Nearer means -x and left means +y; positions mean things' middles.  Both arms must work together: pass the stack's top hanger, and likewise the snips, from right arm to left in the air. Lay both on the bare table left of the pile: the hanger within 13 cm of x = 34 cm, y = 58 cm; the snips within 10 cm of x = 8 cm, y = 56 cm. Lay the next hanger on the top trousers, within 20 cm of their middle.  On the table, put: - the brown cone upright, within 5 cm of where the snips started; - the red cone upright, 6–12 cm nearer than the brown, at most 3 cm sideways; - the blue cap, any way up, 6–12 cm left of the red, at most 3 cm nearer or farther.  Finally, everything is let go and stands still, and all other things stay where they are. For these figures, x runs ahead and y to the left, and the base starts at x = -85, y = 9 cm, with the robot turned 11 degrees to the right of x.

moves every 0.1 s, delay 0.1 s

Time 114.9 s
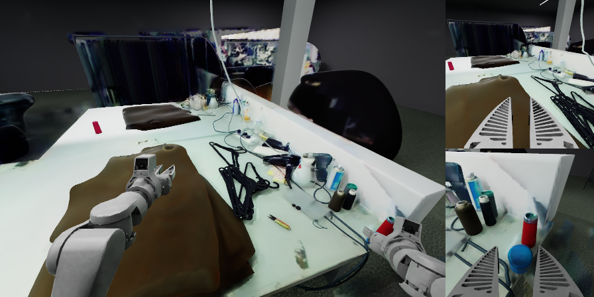C530 R642651354546558567582500443075e573600220 L447600388499531595600500502034e438603231 E500530

R505504503501504500500
R505503503500503500500
R504503502500503499500
R503503502
R503503502501503499500
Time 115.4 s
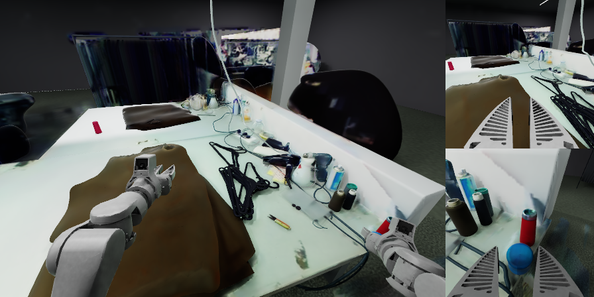C530 R643654355550558565579500439075e571602223 L447600388499531595600500502034e438603231 E500530

R504502502501503499500
R503503502500503500500
R505502502
R503503503500503500500
R503504502500503499500
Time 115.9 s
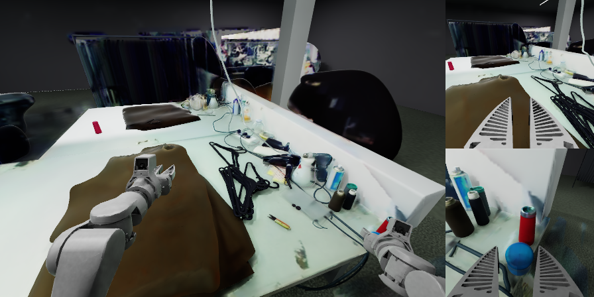C530 R644656356552558563577500436075e569602225 L447600388499531595600500502034e438603231 E500530

R503503503501503499500
R504502502
R503502502501503500500
R503501502
R502500502
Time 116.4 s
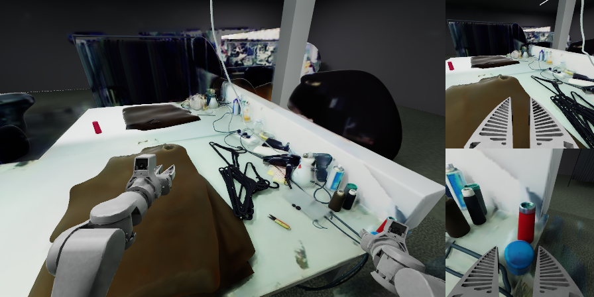C530 R644658356555558560574500432075e567603227 L447600388499531595600500502034e438603231 E500530

R503498501
R502498501
R502498501
R502498501
R501499500
hold
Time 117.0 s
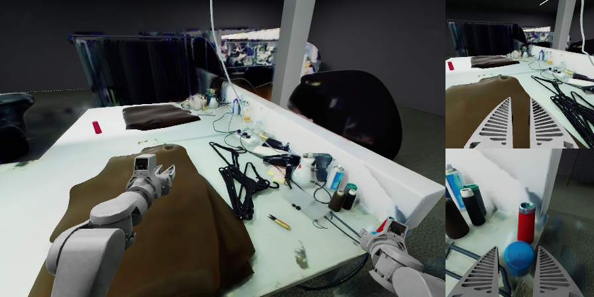C530 R645658357556557560573500432075e566603228 L447600388499531595600500502034e438603231 E500530

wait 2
R501501501
R501503501
R501503501
R500503501
R500503501
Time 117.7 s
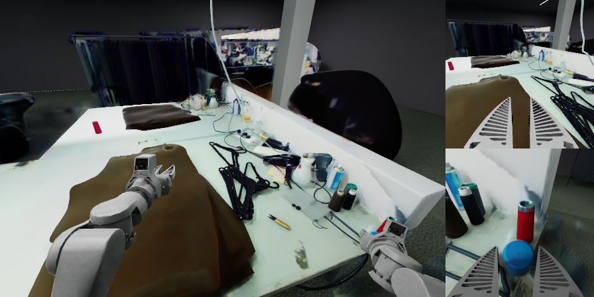C530 R645659356556557560573500432075e566603228 L447600388499531595600500502034e438603231 E500530

R500503501
R500503501
R500504501
R500500500
R500500500
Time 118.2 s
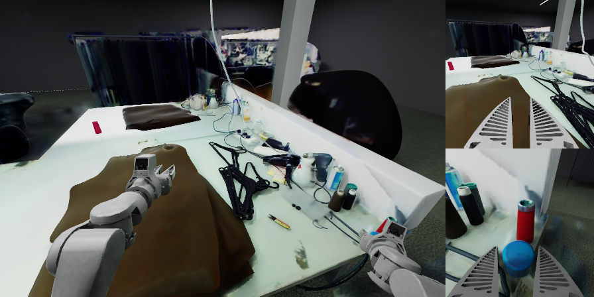C530 R645660357556557560573500432075e566603228 L447600388499531595600500502034e438603231 E500530

hold
hold
hold
hold
hold
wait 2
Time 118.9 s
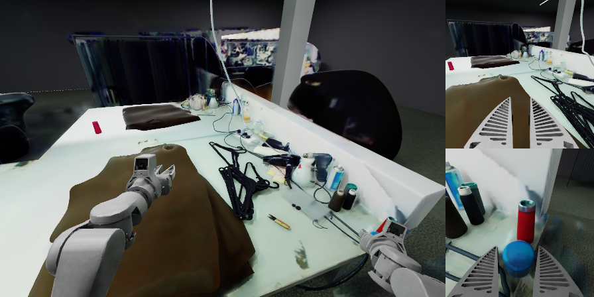C530 R645660357556557560573500432075e566603228 L447600388499531595600500502034e438603231 E500530

R501499499
R501498499
R501498499501500500469
R500499499501500500469
R500500499500500500483
R500500499500500500483
R500500499500500500483
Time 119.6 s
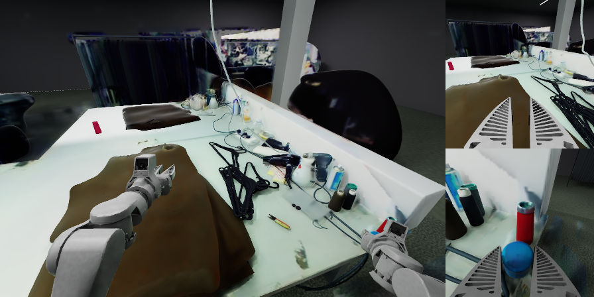C530 R646659357556557560573501432062e567603228 L447600388499531595600500502034e438603231 E500530

R495483499
R490467498
R480464497
R472469495
R478484497
R491496499
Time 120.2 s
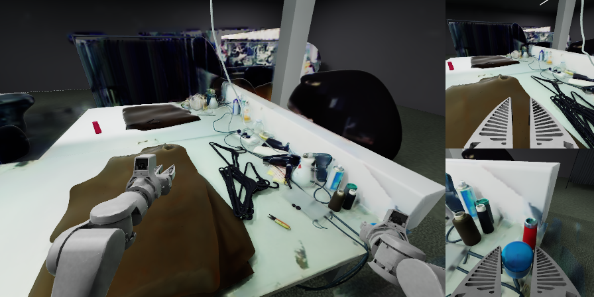C530 R639646356556556560573500432062e564603227 L447600388499531595600500502034e438603231 E500530

R498502499
R498501500
R498501500
R498501500
R498501500
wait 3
R496497504501498499490e503499497
R485491515502492497490e513498491
R468483528504484494490e527494483
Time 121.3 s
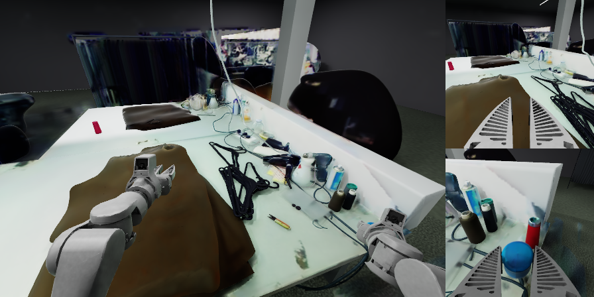C530 R635645357555556562575501434062e565602225 L447600388499531595600500502034e438603231 E500530

R447482535504475492490e541490476
R424488532503469492490e551483472
R404498519501464494490e557477472
R388511500499461496490e558470474
R382523478496462498490e557466478
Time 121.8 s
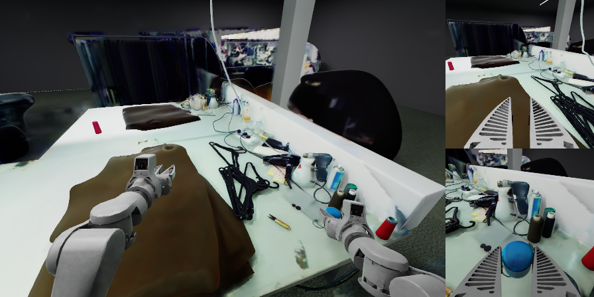C530 R597641370521549585597496478062e585595215 L447600388499531595600500502034e438603231 E500530

R388530458494464500490e552464484
R404529448493469502490e544466490
R428525449494476502490e534472495
R458515465496485502490e521482498
R484506485498494500490e509492499
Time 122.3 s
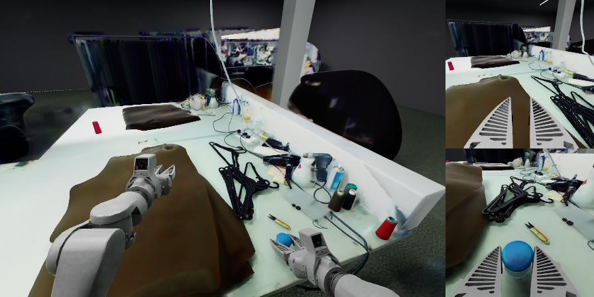C530 R550654349476557579596499530062e605581208 L447600388499531595600500502034e438603231 E500530

R497501497
hold
R500498502
R501498502
R501498502
R501499502
R501499502
R500499501
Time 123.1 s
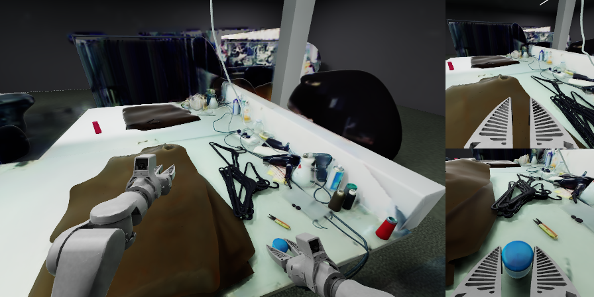C530 R547655346474558577595500533062e607580209 L447600388499531595600500502034e438603231 E500530

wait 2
R503503504
R506508507
R505508508
R501507504
R499506501
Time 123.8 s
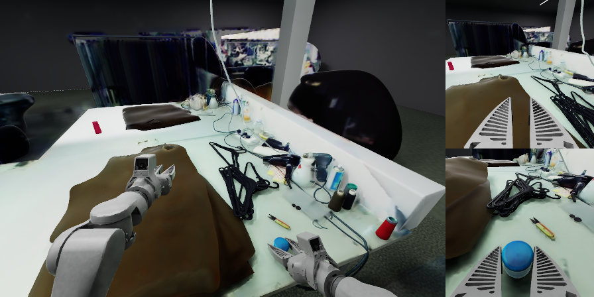C530 R549657349474558577595499532062e607581210 L447600388499531595600500502034e438603231 E500530

R499505500
R499503500
R499501500501500500516
R499500500501500500516
R498500499500499500514
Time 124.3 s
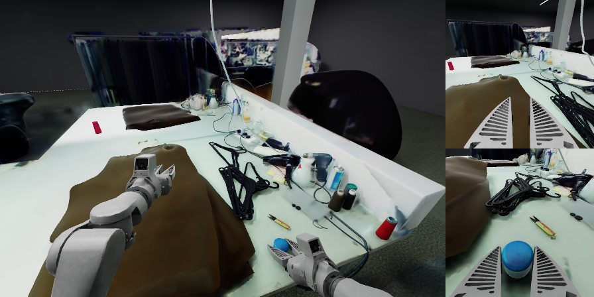C530 R550659349474557578595500532063e606581210 L447600388499531595600500502034e438603231 E500530

R498501499
hold
hold
hold
R500479502
R500458504
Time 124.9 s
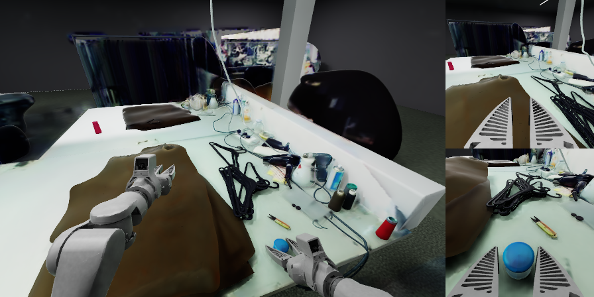C530 R549659349473557578594500533076e606581210 L447600388499531595600500502034e438603231 E500530

R496454516
R493462525
R496459539
R496458543
R496457545
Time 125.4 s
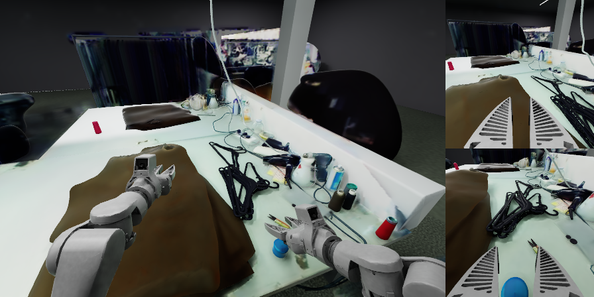C530 R548639360473559576594500533076e609585223 L447600388499531595600500502034e438603231 E500530

R496456545
R497456545502501500460
R496458545502500500460
R497472529502500500465
R500486513501500500491
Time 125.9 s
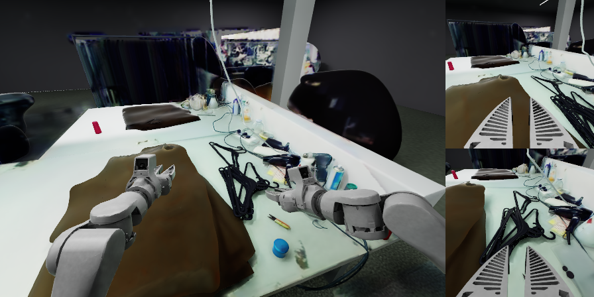C530 R546621380474558577594499533030e606592247 L447600388499531595600500502034e438603231 E500530

R498498500
hold
hold
hold
R497499501500500501500e499500500
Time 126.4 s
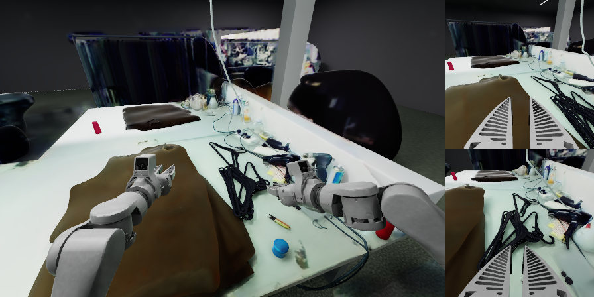C530 R545619382473558577594499533023e605592251 L447600388499531595600500502034e438603231 E500530

R489498503500499503500e498501504
R477497505500498505500e496502510
R465494508499497507500e494502517
R456491511499496509500e493502524
R449487513499496510500e492501529
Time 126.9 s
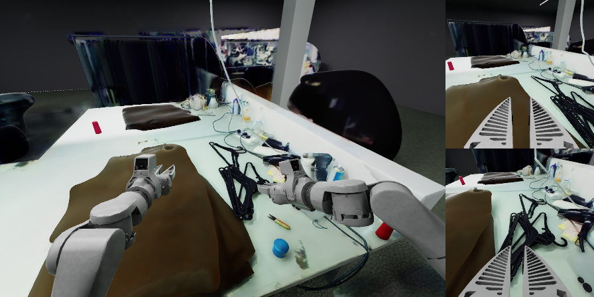C530 R534619383466557575593507536023e603593256 L447600388499531595600500502034e438603231 E500530

R443486513498495510500e490499533
R439483513498494510500e489497538
R436482512497494510500e489494541
R436483509496494508500e489490544
R439484508496494506500e489486546
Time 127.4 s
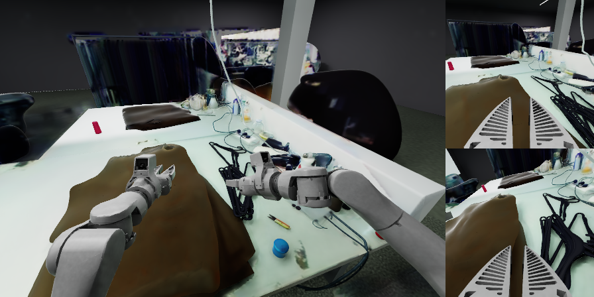C530 R503615385449555566586526545023e598591272 L447600388499531595600500502034e438603231 E500530

R444487508495495505500e489482546
R451491507494496502500e490478546
R460496508494497499500e491473546
R470500510495499497500e493469544
R483504513495501494500e494466541
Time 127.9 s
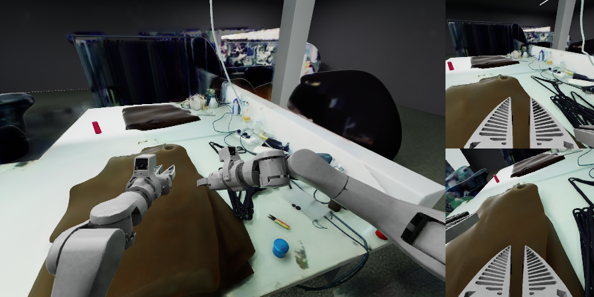C530 R477617383442562553580535548023e593582293 L447600388499531595600500502034e438603231 E500530

R496507518495503492500e495462539
R508508523497505490500e496460535
R521508529498507489500e498459531
R531505533499508488500e498458527
R540502537500510488500e499458523
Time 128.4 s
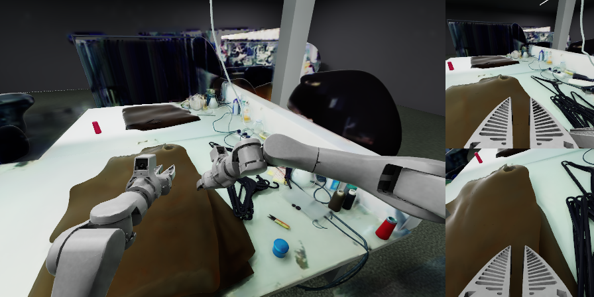C530 R479627389457576549588525540023e590564310 L447600388499531595600500502034e438603231 E500530

R546498538501511488500e500460519
R549494538502511489500e501462515
R549490536502511490500e501466512
R546488532502510492500e501470509
R538487527503509493500e502475506
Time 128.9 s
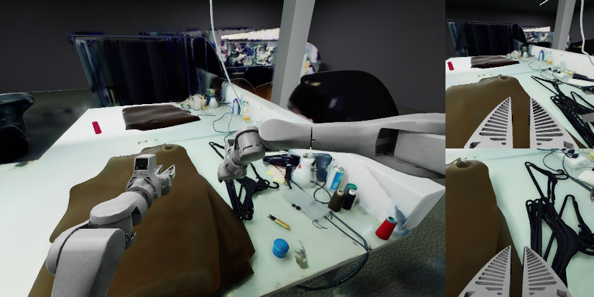C530 R502629404482582554597506523023e591547318 L447600388499531595600500502034e438603231 E500530

R530489520503507495500e501482504
R517491512502504498500e501489502
R508496506e501495501
R503499502
hold
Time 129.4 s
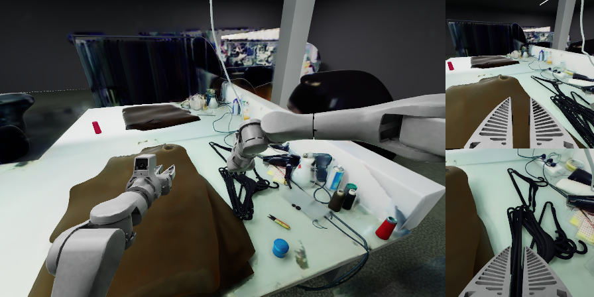C530 R512625411491582557599500515023e591541320 L447600388499531595600500502034e438603231 E500530

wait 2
R501507500
R501512501
R501516501
R501518500500501499500e496496502
R501518500e495494503
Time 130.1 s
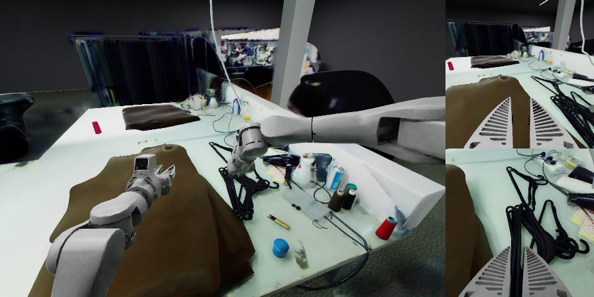C530 R513630411492582557599500514023e591542320 L447600388499531595600500502034e438603231 E500530

R497509504
R498509503
R500509501
R500511500e497496502
R500511500500501500500e497494502
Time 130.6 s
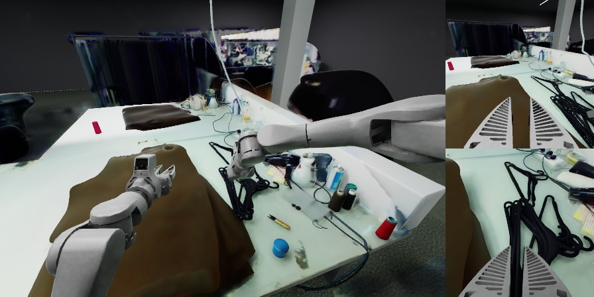C530 R513636411493582557599499514023e589541320 L447600388499531595600500502034e438603231 E500530

R498505503
R498505503
R500508500
R500510499
R500509500e497496502
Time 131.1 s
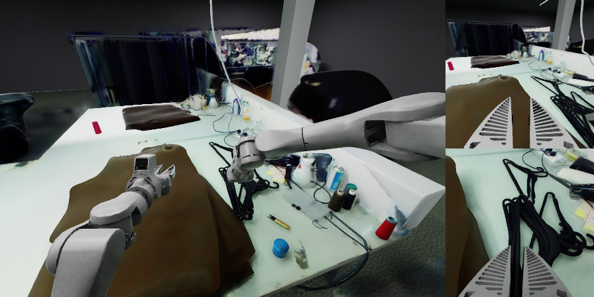C530 R513639412493582557599500512023e588540321 L447600388499531595600500502034e438603231 E500530

R500508500e497494502
R498501502
R499502502
R500505500
R500506500
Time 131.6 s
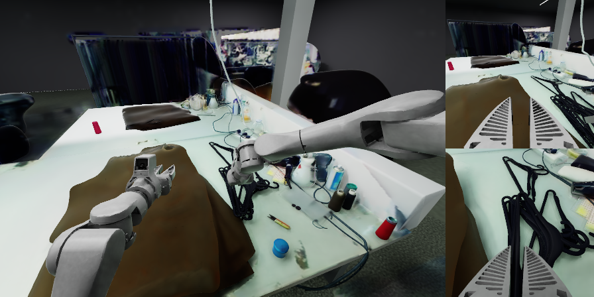C530 R514642412493582557599499512023e587540322 L447600388499531595600500502034e438603231 E500530

R500507499e496497502
R500508500e496496502
R498503502
R498502502
R500505500500501500500
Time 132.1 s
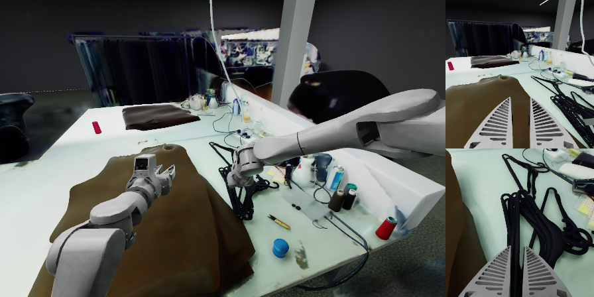C530 R514645412493582557599499513023e585539322 L447600388499531595600500502034e438603231 E500530

R500505499
R500505498
R501503498e499497501
R501503498e499496501
R498499501
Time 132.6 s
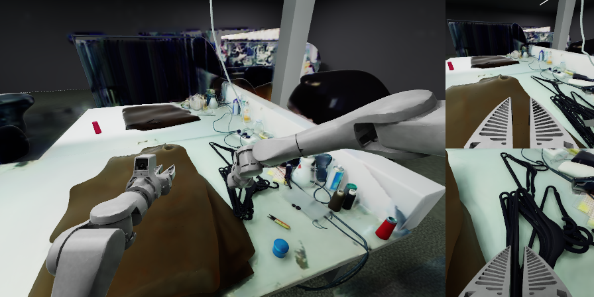C530 R514647412494582557599499512023e585539322 L447600388499531595600500502034e438603231 E500530

R498499501
hold
hold
R500502500
R500504500
R501506499
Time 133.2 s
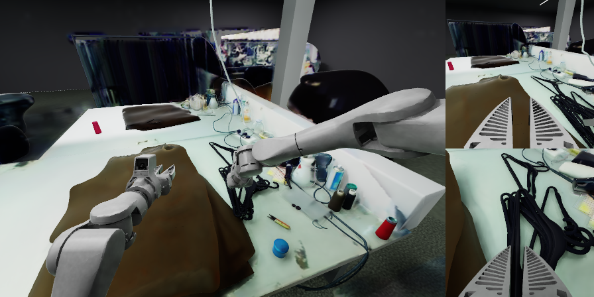C530 R513646412494582557599500512023e584539322 L447600388499531595600500502034e438603231 E500530

R501507498
R501507499
R501507500
R501507499
R501506499e498497501
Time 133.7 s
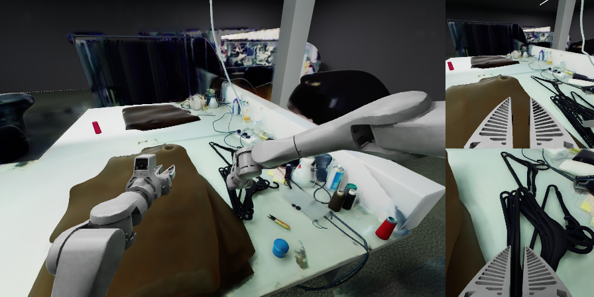C530 R513648412494582557599500511023e584540322 L447600388499531595600500502034e438603231 E500530

R501506499e498496501
R500503501
R500503501
R501504500
R501504499
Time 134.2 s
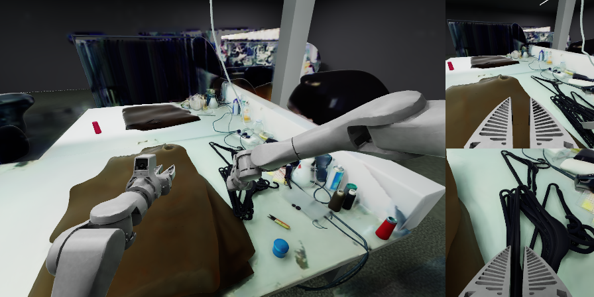C530 R513650412494582557599499512023e583540323 L447600388499531595600500502034e438603231 E500530

R501504498
R501503498
R501503498
R500502499
hold
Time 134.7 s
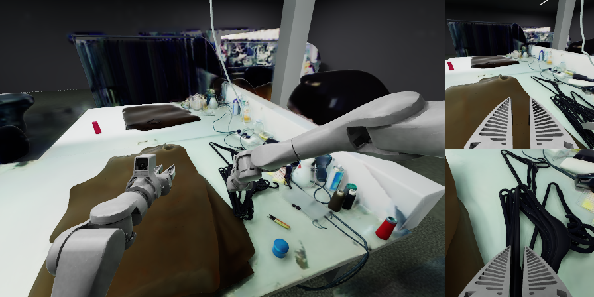C530 R513651412494582557599499512023e583540323 L447600388499531595600500502034e438603231 E500530

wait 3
R501488500
R501476500
R501478502
R499487504
R500495502
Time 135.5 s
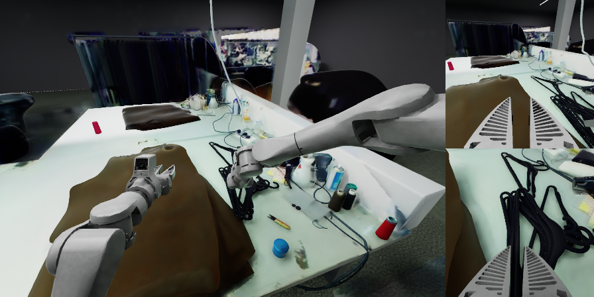C530 R514647412494582557599499512023e584537323 L447600388499531595600500502034e438603231 E500530

R500495502
R499495502
R499496502
R499497501
R500498501
hold
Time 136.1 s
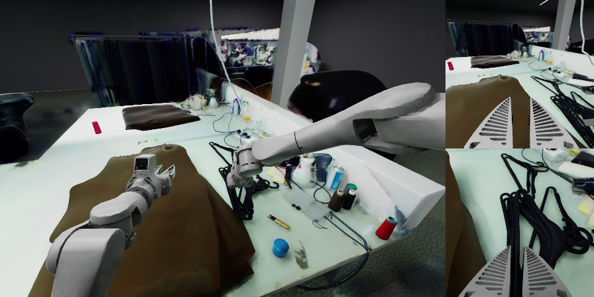C530 R514646412494582557599499512023e584537323 L447600388499531595600500502034e438603231 E500530

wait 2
R500501500
R500504500
R499505499
R499505499
R499506499
R499507499
R499507499
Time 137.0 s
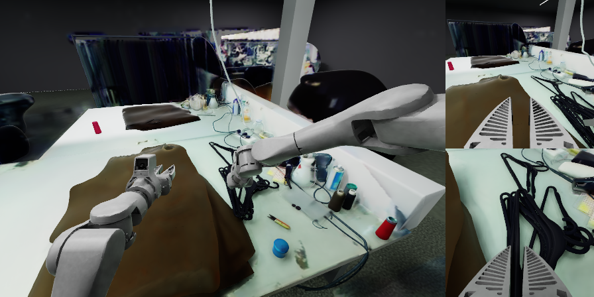C530 R513647412494582557599499511023e584537323 L447600388499531595600500502034e438603231 E500530

R500506500
R500506500
R500507499e497498501
R500508499e497498501
R499502501
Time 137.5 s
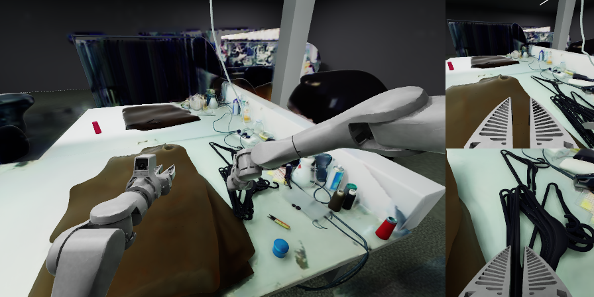C530 R513650411494582557599499512023e583538323 L447600388499531595600500502034e438603231 E500530

R499502502
R500504501
R500506500
R500507498
R501505498
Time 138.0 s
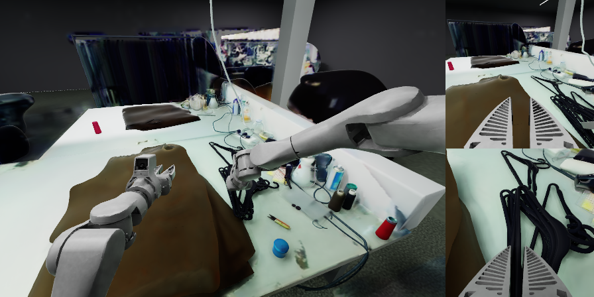C530 R513650412494582557599499512023e582538323 L447600388499531595600500502034e438603231 E500530

R501504499
R501503499
R501503499
R501503499
R500502499
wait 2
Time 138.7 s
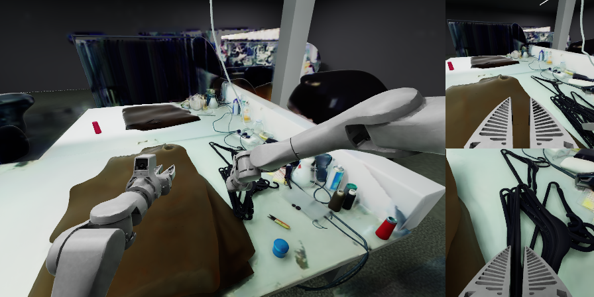C530 R513651412494582557599499512023e582538323 L447600388499531595600500502034e438603231 E500530

hold
hold
R500500500500500500478
R500500500500500500478
R500500500500500500490
R500500500500500500491
R500500500500500500491
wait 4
R500489500
R500478500
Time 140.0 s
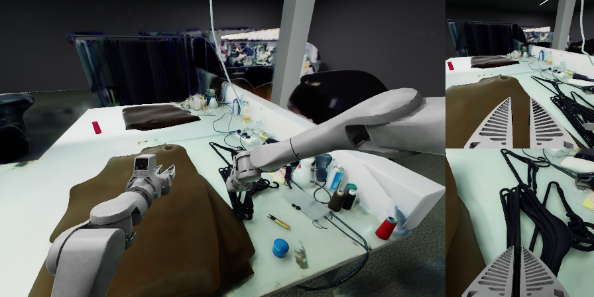C530 R513651411494582557599499512010e582538323 L447600388499531595600500502034e438603231 E500530

R500463502
R500454502
R500451503
R500451503
R500457502
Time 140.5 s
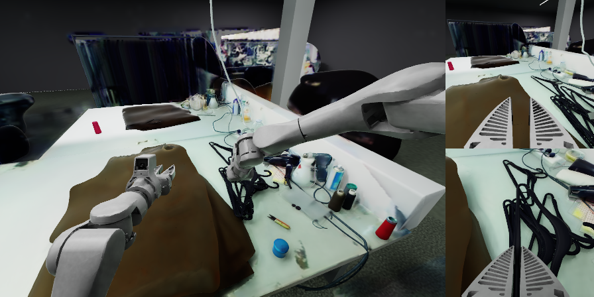C530 R513634411494582557599499512010e585528323 L447600388499531595600500502034e438603231 E500530

R500463502e503471499
R501478501e501479499
R499488502
R499496500
R499498499
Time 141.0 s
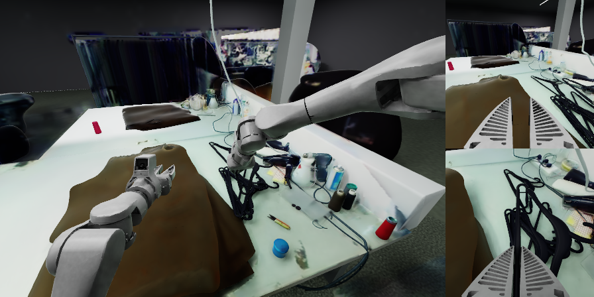C530 R513624412494582557599499512010e587520323 L447600388499531595600500502034e438603231 E500530

R499498499
R499498500
R500498500
hold
hold
hold
